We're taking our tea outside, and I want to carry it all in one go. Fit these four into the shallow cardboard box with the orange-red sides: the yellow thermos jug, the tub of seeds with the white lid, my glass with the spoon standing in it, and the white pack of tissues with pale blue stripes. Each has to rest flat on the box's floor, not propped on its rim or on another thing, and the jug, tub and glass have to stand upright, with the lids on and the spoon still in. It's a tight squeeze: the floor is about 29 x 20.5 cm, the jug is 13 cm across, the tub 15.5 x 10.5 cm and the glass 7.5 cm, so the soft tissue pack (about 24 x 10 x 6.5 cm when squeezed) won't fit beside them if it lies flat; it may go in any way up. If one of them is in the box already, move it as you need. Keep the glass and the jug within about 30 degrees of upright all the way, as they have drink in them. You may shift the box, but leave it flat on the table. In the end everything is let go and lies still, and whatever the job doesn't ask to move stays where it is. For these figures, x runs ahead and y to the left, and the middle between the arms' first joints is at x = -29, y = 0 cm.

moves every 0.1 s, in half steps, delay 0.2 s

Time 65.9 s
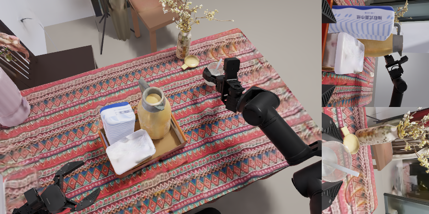C564 R558703396487550585599501515076e614668270 L446698280576518562564499423108e404649172

R430482514508494503490
R430482512507494505490
R431484510506492502490
R430482514508492503490
R432480512507492505490
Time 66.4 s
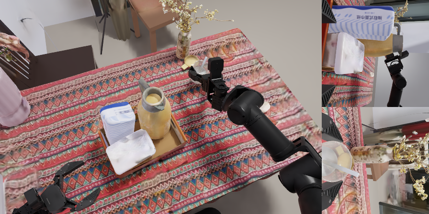C564 R543702398482547586598500521076e605669274 L446698280576518562564499423108e404649172

R433486515506492502490
R431488522508492503490
R446486515506494502490
R457492521506496502490
R456498534506494502490
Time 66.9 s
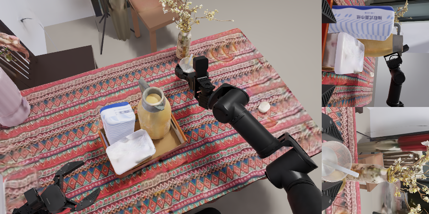C564 R527701401475544586596501527076e595669277 L446698280576518562564499423108e404649172

R450504535506492502490
R457502538506494502490
R474496527
R479496522504498501490
R478498526506496502490
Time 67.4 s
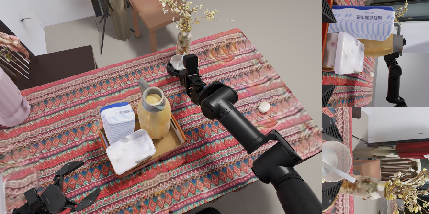C564 R519705408471542586595500532076e584666280 L446698280576518562564499423108e404649172

R480498521
R485496518
R487494519
R488494517
R490492511
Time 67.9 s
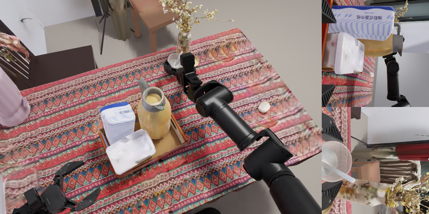C564 R516708412470540586594500533076e577663282 L446698280576518562564499423108e404649172

R492492512
R491492514
R491492514
R490490511
R490490509
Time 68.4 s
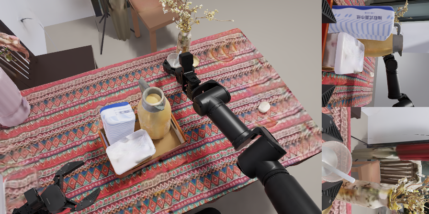C564 R516710415470540586594500533076e572660283 L446698280576518562564499423108e404649172

R492488506
R492486504
R492484504
R494486504
R494486504
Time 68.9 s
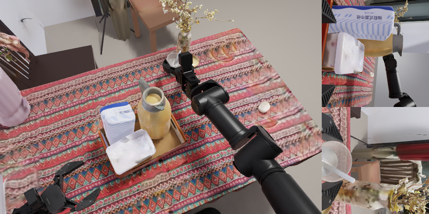C564 R515710415470540586594500533076e569658284 L446698280576518562564499423108e404649172

R495488502
R496494501
hold
hold
hold
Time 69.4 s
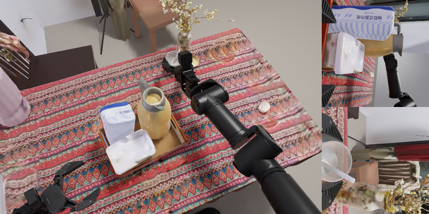C564 R514709416469539587594500533076e569658284 L446698280576518562564499423108e404649172

hold
R502500501
R505502504
R513506507
R514506507500504500490
R515504505
R516500503
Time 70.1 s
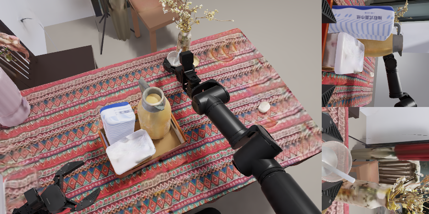C564 R517710417470539587595500533076e569658284 L446698280576518562564499423108e404649172

R523500502500502500490
R529504497500504500490
R525504494
R526504492500504500490
R526504492
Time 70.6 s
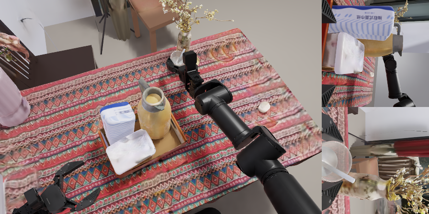C564 R520709417471539588595500531076e572659283 L446698280576518562564499423108e404649172

R525506490
R525504488497502501490
R526504486
R522502485500504500490
R524504485
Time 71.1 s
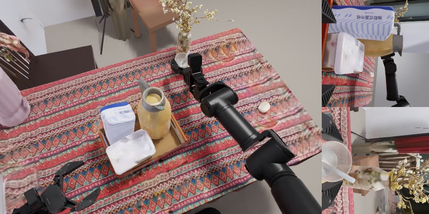C564 R526709414473539588596501529076e581664281 L446698280576518562564499423108e404649172

R522506485
R524504485
R524504485498504499490
R524502485
R522502486
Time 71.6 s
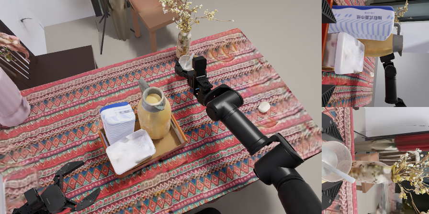C564 R530709411475539589596500527076e588668279 L446698280576518562564499423108e404649172

R524502487
R525504490500504500490
R524504491
R514500490e522498497
R510494489
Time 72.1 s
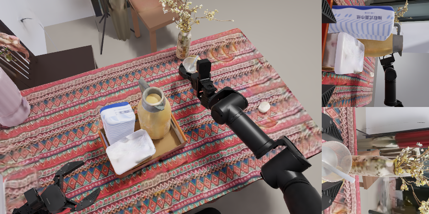C564 R535710407477539589597500525076e594670277 L446698280576518562564499423108e404649172

R496488482
R488486475500496500490
R481482464496494499490
R487472459494496498490
R482462454496496499490
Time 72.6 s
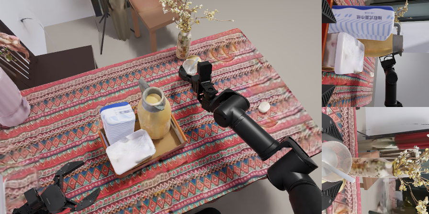C564 R534707403476539589596501526076e599670275 L446698280576518562564499423108e404649172

R481460451496494499490
R486470461496494499490
R492476474
R500490487
R500498494
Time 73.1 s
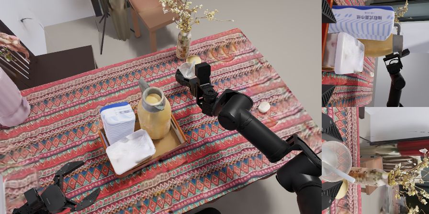C564 R529699392473543586595500530076e605669274 L446698280576518562564499423108e404649172

R506502500
R506500502
R506500502
R504502501
hold
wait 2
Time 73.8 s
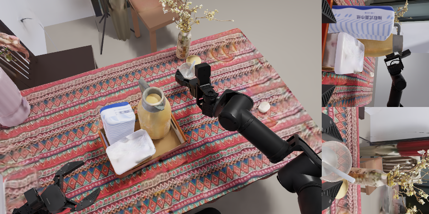C564 R529699391473543586595500530076e607669273 L446698280576518562564499423108e404649172

hold
R501498490498498499490
R501496479
R503490456498492499490
R502490435496488499490
R504488415497486497490
R503486401495484496490
R503486395495482496490
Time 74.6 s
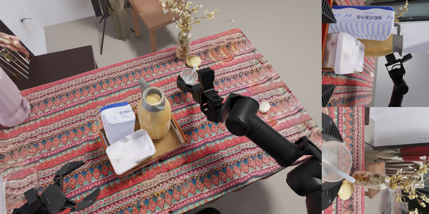C564 R530697379467546582593500537076e615668270 L446698280576518562564499423108e404649172

R506484398497484497490
R507486396497484497490e557484463
R505488396495482496490e556480462
R501488399495484496490
R500488403495484496490
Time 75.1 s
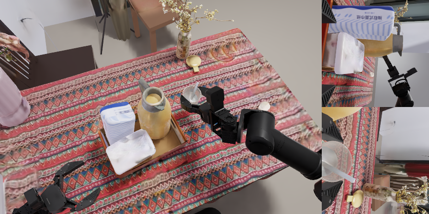C564 R530693352456551574586500551076e630663262 L446698280576518562564499423108e404649172

R487492411495484496490
R478494423497486497490
R462500432496486499490
R452502439496486499490
R445502445496488499490
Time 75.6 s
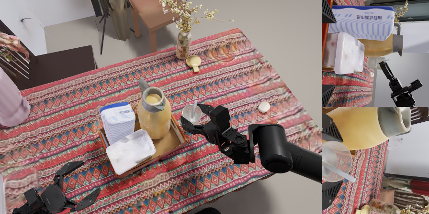C564 R527691332449555566579500561076e636659258 L446698280576518562564499423108e404649172

R442500448496488499490
R444502459498490499490
R447500469498492499490
R459502479
R463502489e465530503
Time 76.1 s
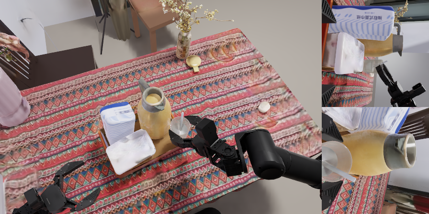C564 R514692320445558560573500568076e630665261 L446698280576518562564499423108e404649172

R477504494e475524500
R482500496
R492500499
R496500499
hold
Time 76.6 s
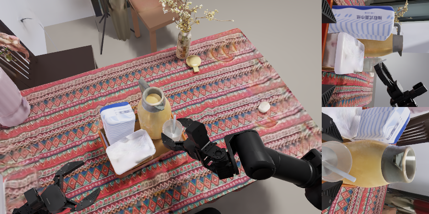C564 R509693319444558560573500569076e624669262 L446698280576518562564499423108e404649172

hold
R499506497
R497510497
R497520497
R497528497
R498536495
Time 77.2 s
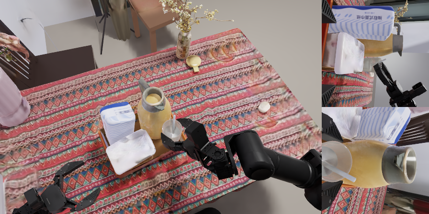C564 R509694319444557560573500569076e624670261 L446698280576518562564499423108e404649172

R498540495
R499544496
R500544494
R500532494
R499528496
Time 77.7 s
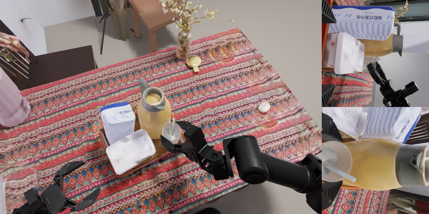C564 R509703319444557560573500569076e624672258 L446698280576518562564499423108e404649172

R499524497
R498526495
R498520495
R498516495
R499516497
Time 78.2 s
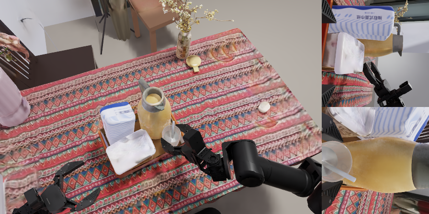C564 R509709319444557560573500569076e625673256 L446698280576518562564499423108e404649172

R497516497
R497514497
R498512495
R499506497
R499504497
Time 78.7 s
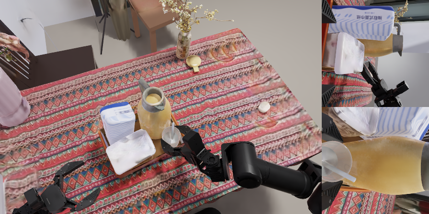C564 R509712319444557560573500569076e625673255 L446698280576518562564499423108e404649172

hold
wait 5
R498502499
R498502499499500502517
R499502497499500502518
R503502499500500500516
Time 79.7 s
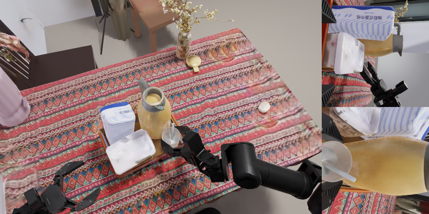C564 R509712319443557559573501569076e625674255 L446698280576518562564499423108e404649172

R503504499501500498508
R503504499
R501506498
R501504498
hold
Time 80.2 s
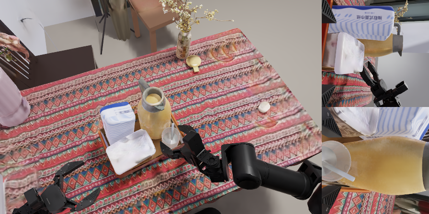C564 R509712319444557560573500568092e625674255 L446698280576518562564499423108e404649172

R506498494
R510492491
R520480479
R529470472
R538466471
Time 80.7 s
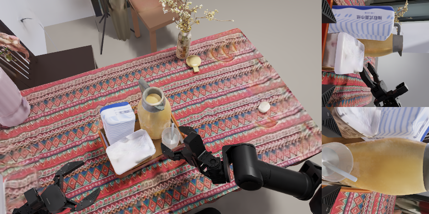C564 R510710316444557560573500568092e628672254 L446698280576518562564499423108e404649172

R545466475500502500500
R561470496502510501500
R573474515504516501500
R586484534504522501500
R592486545504526501500e543454475
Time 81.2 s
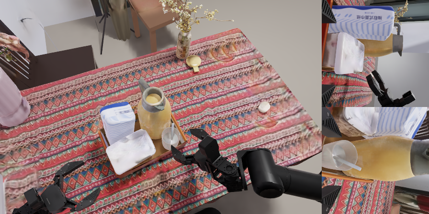C564 R523702314447556564577501564092e638663251 L446698280576518562564499423108e404649172

R586494558504526499500e529470476
R578498568504526499500
R564508590504524501460
R549516608506522502460
R536516621506522502463
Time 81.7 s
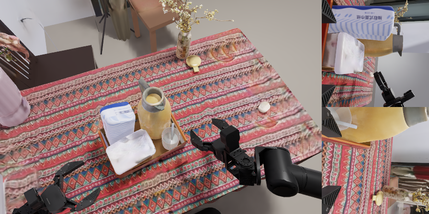C564 R543701330461553576589500546087e644657248 L446698280576518562564499423108e404649172

R529520624503522503481
R525516628505520504493
R526518626506520502500
R520520617504518501500
R511522608503514503500
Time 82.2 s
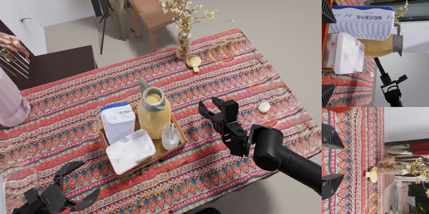C564 R551706360476549584596499528050e633667253 L446698280576518562564499423108e404649172

R501524594501510503500e431532533
R492528582502506501500e432526531
R487528578501504503500
R488530576499504502500
R488530576500504500500
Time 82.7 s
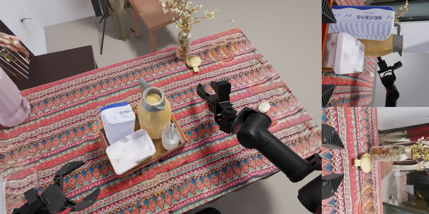C564 R552714383481547586598500521050e617674262 L446698280576518562564499423108e404649172

R486528576502504501500
R486526569
R488526564500504500500
R492516548
R493508532
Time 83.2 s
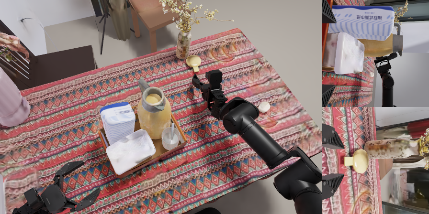C564 R549721400483547587598500519050e603674270 L446698280576518562564499423108e404649172

R497502516
R498500506
hold
hold
hold
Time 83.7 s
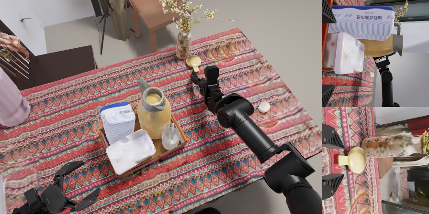C564 R548723405484547587598500518050e596672274 L446698280576518562564499423108e404649172

hold
R499502504
R499504508
R497508516500500500491
R494512523500498500491
R493512525500498500493
R497512527
R497510522
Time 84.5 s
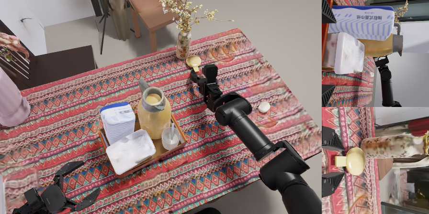C564 R547726409483547587598500519042e591670276 L446698280576518562564499423108e404649172

R496508518
R497506516
R497506516
R498504512
R499502508
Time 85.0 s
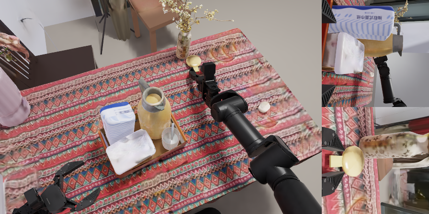C564 R546728414483547587598500519042e583666280 L446698280576518562564499423108e404649172

R501502504500500500467
R501500503500500500467
R502500501500500500474
R500500500500500500486
R500500500500500500486
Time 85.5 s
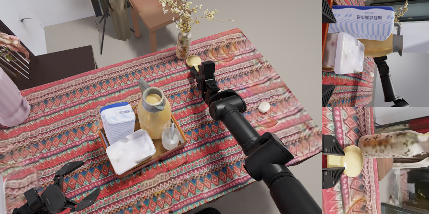C564 R546728415483547587598500519024e579664281 L446698280576518562564499423108e404649172

R500500500500500500485
R501498498
R501498496
R507496486500496500490
R511496474500492500490
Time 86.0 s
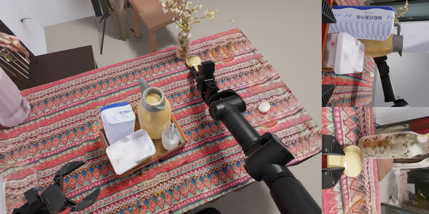C564 R546728415483547587598500519024e583666280 L446698280576518562564499423108e404649172

R522496457500482500490
R527500442500474500490
R536500434501470498490
R535504430501468498490
R525502454500480500490
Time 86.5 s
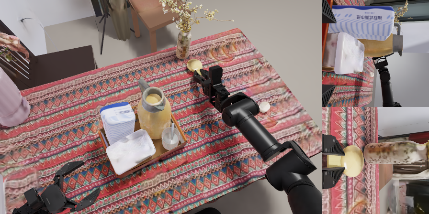C564 R549727403467547582593501537024e601670274 L446698280576518562564499423108e404649172

R525502454498480499490
R520496441500470500490
R529500459501480498490
R526504456501480498490
R518496443500470500490
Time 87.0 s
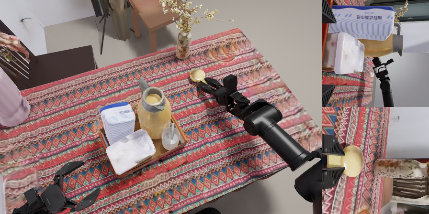C564 R556727391451547573583500556024e620668266 L446698280576518562564499423108e404649172

R535502436499466497490
R534502438501466498490
R533504437501466498490
R531508443499470497490
R523506464501482498490
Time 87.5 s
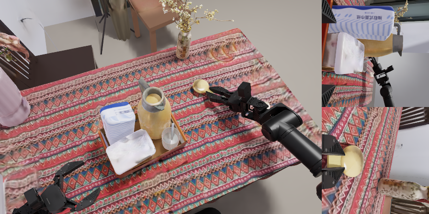C564 R560726375430546554562501579024e630663262 L446698280576518562564499423108e404649172

R519504471500486500490
R515504469498484499490
R517504474501486498490
R512502479501488498490e503504492
R510504482498492499490
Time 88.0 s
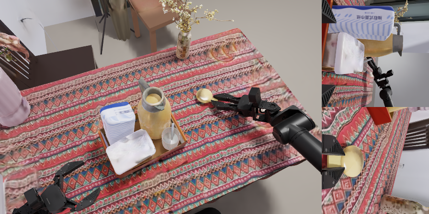C564 R563727367423547543549501587024e633661261 L446698280576518562564499423108e404649172

R506500489499494502490
R506502489502494501490
R506502489500494500490
R505504485500492500490
R503502492
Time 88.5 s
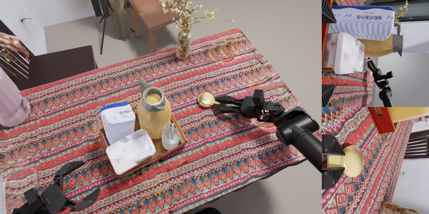C564 R565728362419547536541501591024e633662260 L446698280576518562564499423108e404649172

R501502498
R498502499
hold
hold
hold
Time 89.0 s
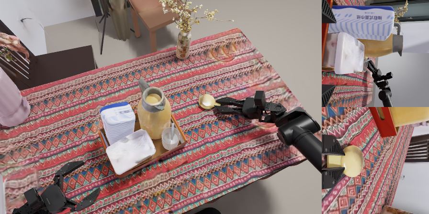C564 R566728361419547535539500592024e633662260 L446698280576518562564499423108e404649172

hold
R498500499500500500523
R498500499500500500523
R498500499500500500519
R500502500498500499508
hold
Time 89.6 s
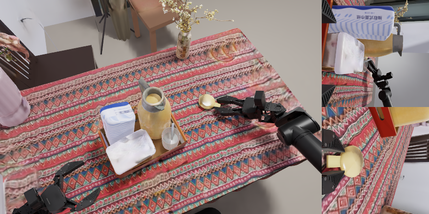C564 R566728361419547535539500592043e633662260 L446698280576518562564499423108e404649172

hold
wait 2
R504500501
R509500503
R514500507
R518498510
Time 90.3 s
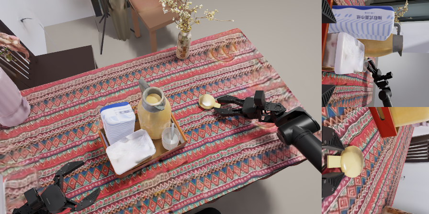C564 R567729361419547534539501592045e633662260 L446698280576518562564499423108e404649172

R517498519502504501500
R516498527
R513498530500508500500
R513496534500510500500
R510498531500510500500
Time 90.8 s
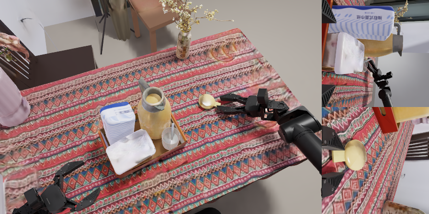C564 R571729366420547537542500591045e631663262 L446698280576518562564499423108e404649172

R507498534500510500500
R503498533500510500500
R503498535502510501500
R499500534500510500500
R495500532500510500500
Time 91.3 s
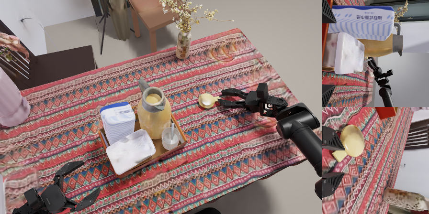C564 R572728374423547544550500587045e627664265 L446698280576518562564499423108e404649172

R489498530500510500500
R488500530499510502500
R488500523499508502500
R489500519500510500500
R499496508500506500500
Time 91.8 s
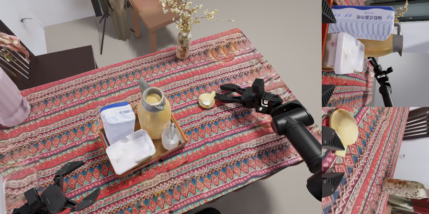C564 R570728381427547550557501582045e624664267 L446698280576518562564499423108e404649172

R504490495
R522480486
R528468480501502498500
R519470469501514498540
R506474458501524498540
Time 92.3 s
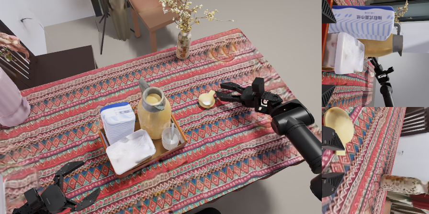C564 R572724380429546553560501580045e629662263 L446698280576518562564499423108e404649172

R482486436496532499540
R471490431496540499535
R459494424498540499524e532496450
R458494426498542499514e511522455
R455496440497546503506
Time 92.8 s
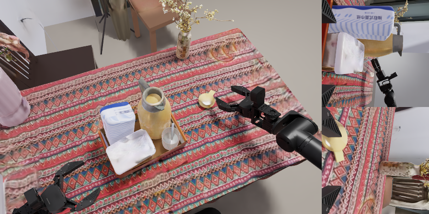C564 R570718369452547574584499555102e641658253 L446698280576518562564499423108e404649172

R451498451499546504500
R446502466499544504500
R443504476501544503500
R445502483501544503500
R445506481499542504500
